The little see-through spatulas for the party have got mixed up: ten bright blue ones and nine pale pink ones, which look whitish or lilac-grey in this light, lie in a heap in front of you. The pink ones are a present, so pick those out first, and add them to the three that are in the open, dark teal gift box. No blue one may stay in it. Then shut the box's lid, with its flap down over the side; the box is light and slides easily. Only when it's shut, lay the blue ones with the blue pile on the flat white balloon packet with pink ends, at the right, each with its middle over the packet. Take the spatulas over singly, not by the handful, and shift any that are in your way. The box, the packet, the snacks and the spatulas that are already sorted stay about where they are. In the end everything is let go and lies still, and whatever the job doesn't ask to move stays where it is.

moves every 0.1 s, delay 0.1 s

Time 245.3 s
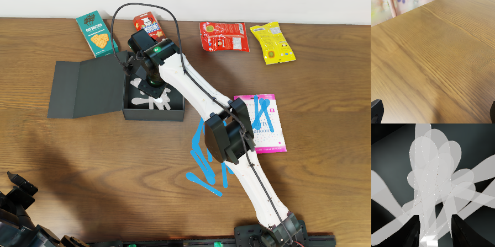C570 R493721362490598514546492588028 L400695281434546560567500574090

R500484500502502502500 L505502505502500495495
R499469500504504504500 L511504510504499491495
R499454501506505506500 L515505514506498487500
R497448503508504507500 L510502510505497489500
R500436502511505510500 L509501511506495487500
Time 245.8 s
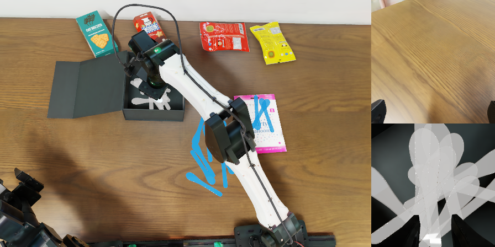C570 R493720361490599514549493587028 L404697284440549563569492572086

R503433499512506510500 L512500515508494485500
R506440497510506509500 L512498515508495486500
R514448492502509504500 L513498516509493483492
R523458486494511498500 L516499519510493480492
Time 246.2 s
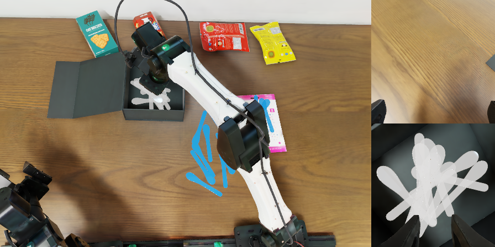C570 R494707360484596522554490583028 L409700289447555565566478572084

R529467483491513496500 L520500523512493477492
R526471489494513498500 L521501524512492476495
R530482484492513496500 L521499525513491476493
R531481482492513496500 L520498526514491476495
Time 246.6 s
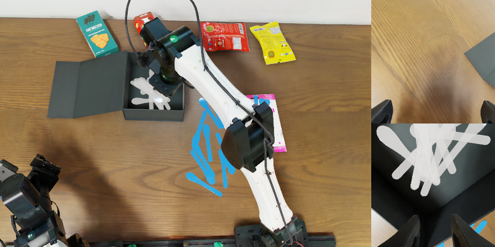C570 R505702353495600508564497577028 L418704296459560569557458571073

R531480481494513498500 L520498526514491476494
R533481478497513499500 L522500526513492475500
R534480476500513501500 L524504525511493474494
R533479477503512503500 L525506525511493473495
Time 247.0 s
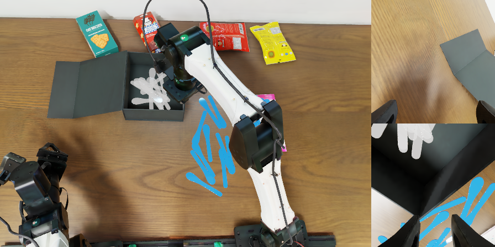C570 R517703345503600496574500568028 L425704305470559575542438566066

R532481477504512503500 L526508524510494472493
R533484476503512503500 L528511523509495472495
R533487475503512503500 L530514521508496471494
R533489475503512503500 L531517519507496471500
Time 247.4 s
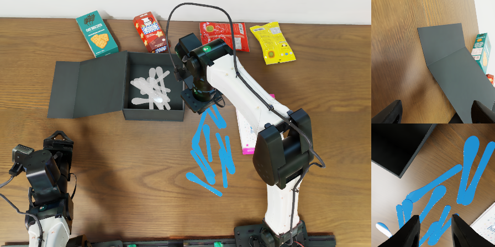C570 R528703337503600496582500558028 L432705315480554581522422558058

R533489476503512502500 L531518517507496471494
R532489476503512502500 L530519516506497471495
R530490479503511502500 L526521512504497473494
R525491481503510502500 L522521508502498476500
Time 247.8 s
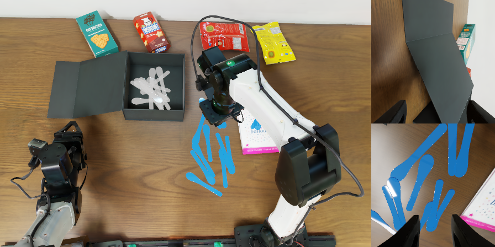C570 R540703329503600495589499546028 L441708323491547588499412547050

R520491485504508503500 L518519505501498480500
R512491491504505503500 L513515501499499486500
R510490493503504502500 L512516500498500491500
R508491493503503502500 L511515501498501495500
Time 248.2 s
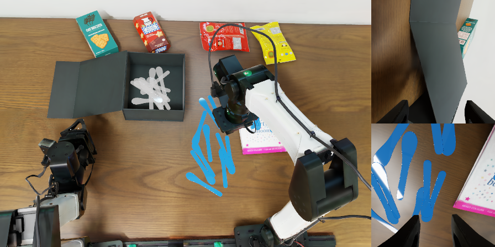C570 R547703324503600496592499539028 L445712327496544590483411543048

R509491493503504502500 L510517501497501497500
R508490494504503502500 L508514501498500498500
R507490495504503502500 L506510503
R506491495504502502500 L504510503
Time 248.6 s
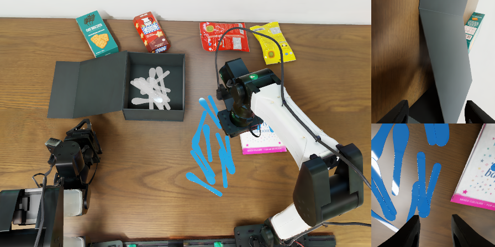C570 R550704322503600495594499535028 L449715328500545589482412544048

R506492496504502502500 L503509503
R506492496504502502500 L502508505
R504491497503502502500 L501504505
R502490499503501502500 L500502504
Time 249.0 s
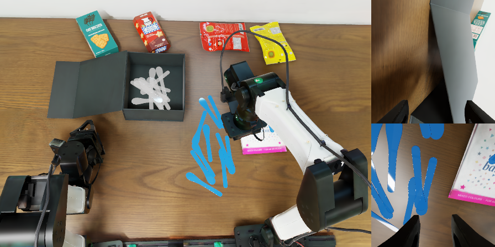C570 R553704320502600495594499533028 L450718328500546589481413545048

R500490500503501502500 L500498505
R499490500503500502500 L500498504
R499490500503500502500 L500498504
R499490500504500502500 L500498504
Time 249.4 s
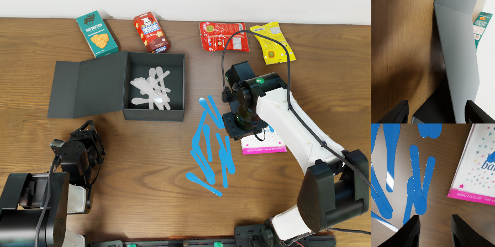C570 R553704320502600495595499532028 L450719328500546589481413545048

R499492500503500502500 L499499504
R500495499 L499499502
hold
hold
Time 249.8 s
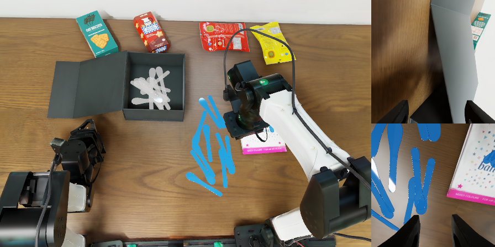C570 R553701320501600499595499532028 L450719329499546589481413545048

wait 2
L500502515
L500503530
L500506537
L500509535
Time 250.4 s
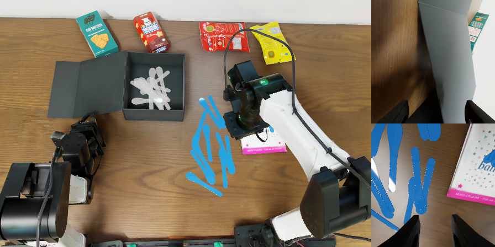C570 R553702320501600499595500532028 L449718336499544590481412543048

L500511521
L501509511
L495496501501506504486
L490485498505512508486
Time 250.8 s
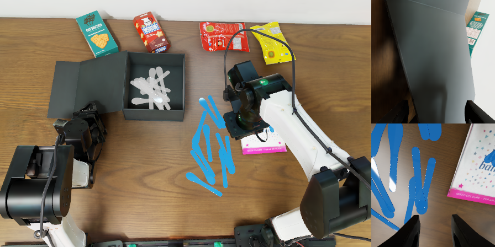C570 R553702320501600499595500532028 L449720344499544590481412543044

L490476496509517513483
L493468495512520516489
L497464495514521518486
L501465494515521519491
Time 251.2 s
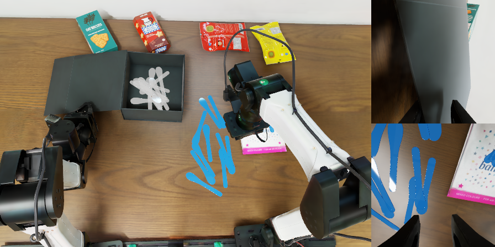C570 R553702320501600498595500532028 L445715344506539592494408539022

L505468493515520521489
L507470492515520522493
L509471493515518523494
L510472493516517524500
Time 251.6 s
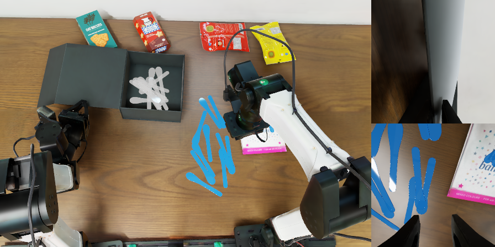C570 R553702320501600498595500532028 L444708344515529595516405526008

L511473492515515525493
L513478490513513526494
L514481490509511528500
L514484490506508529500
